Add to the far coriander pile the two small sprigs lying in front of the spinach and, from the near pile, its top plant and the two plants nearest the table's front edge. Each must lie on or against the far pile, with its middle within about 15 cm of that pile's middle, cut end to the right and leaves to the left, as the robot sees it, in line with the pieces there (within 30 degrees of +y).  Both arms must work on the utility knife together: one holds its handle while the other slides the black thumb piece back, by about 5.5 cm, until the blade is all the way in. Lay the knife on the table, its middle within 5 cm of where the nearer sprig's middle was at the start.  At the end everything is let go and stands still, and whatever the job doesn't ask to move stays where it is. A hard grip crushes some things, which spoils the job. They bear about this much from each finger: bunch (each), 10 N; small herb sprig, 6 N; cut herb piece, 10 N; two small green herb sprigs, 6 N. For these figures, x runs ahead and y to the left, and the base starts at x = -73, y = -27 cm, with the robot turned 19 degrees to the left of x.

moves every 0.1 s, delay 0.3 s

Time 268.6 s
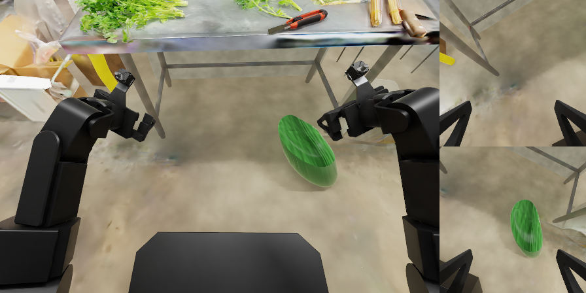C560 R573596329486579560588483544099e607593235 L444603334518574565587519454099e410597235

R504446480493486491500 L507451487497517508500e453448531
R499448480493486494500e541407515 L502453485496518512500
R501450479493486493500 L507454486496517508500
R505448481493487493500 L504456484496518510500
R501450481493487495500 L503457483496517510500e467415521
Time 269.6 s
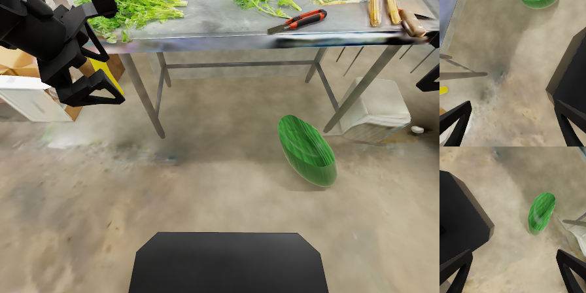C560 R572544308475594522555496584099e643517247 L452560319530590530541516410099e377541261

R506490502 L497464491496511508500
R501504501 L498477493496508505500
R499502501 L498478496497507505500
Re497490499 L502479493495508503500
Re497488498 L502477497498507504500
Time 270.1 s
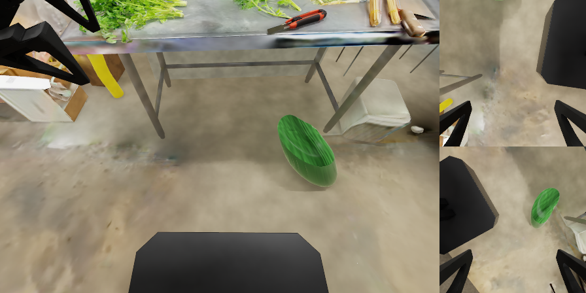C560 R574531303478597514548499588099e641496243 L456542310525596512512509401099e377509266

R500497502 L502482496498506503500e510465498
R498499502 L500491499499503503500
R499502500 L500491499499502502500
L502491497498503501500
Re496486496 L502490498499503501500e508478498
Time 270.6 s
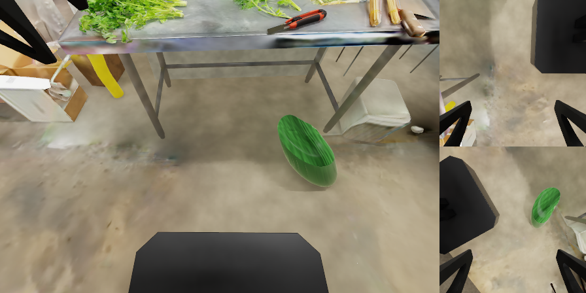C560 R574531304477597513548499587099e641493242 L456533306521598504500504400099e380492265

Re496485496 L502489498499503502500e509475496
R502496501 L500490499499503502500
L502492499499503501500
R500503500 L502491499499502501500e508482497
R500502499 L502493499e509478494
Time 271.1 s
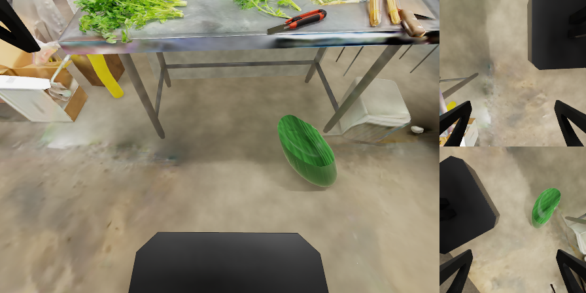C560 R574531304477596513548500588099e640490242 L457529305519598500495501400099e383484264

L500494501
Re498493498 L499498501
Re498494498
hold
hold
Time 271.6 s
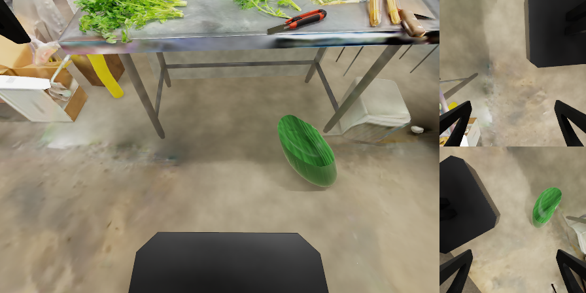C560 R574532304477597512548500588099e640490242 L457527304517599498492500400099e385479263

hold
B505501500
B510501500
B515502500
B519502499
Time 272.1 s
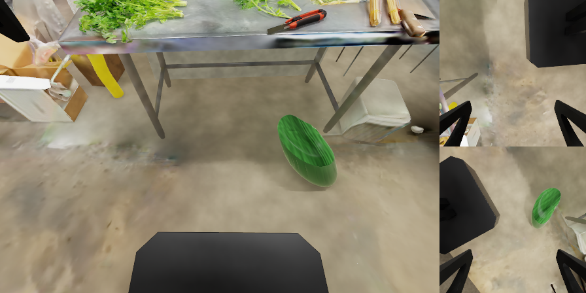C560 R574531304477596513548500588099e640489241 L457527304517598498492500400099e386478263

B520502499
B520503499
B520503500
B520503500
B520503499
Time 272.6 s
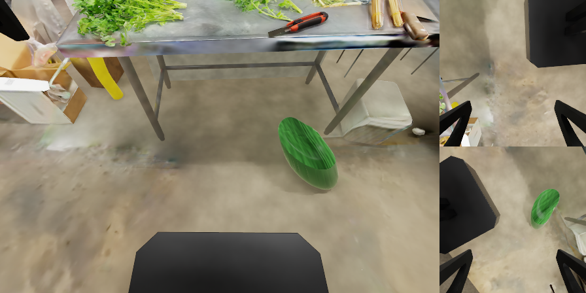C560 R575529304477597513548500587099e640486241 L458524305517598498492500400099e387476264

B520503499
B520503500
B520503499
B520503499
B520503499
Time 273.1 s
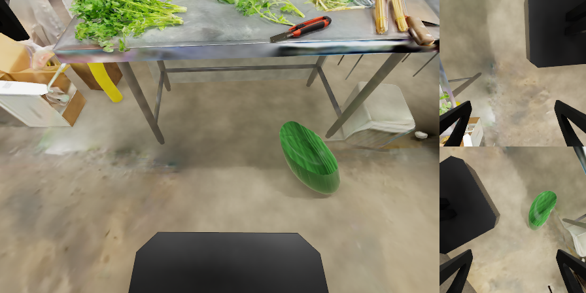C560 R573531303477597513549500587099e638488240 L457526305517598498491500400099e385477264

B520502499
B520502499
B521502499
B521503499
B521503499
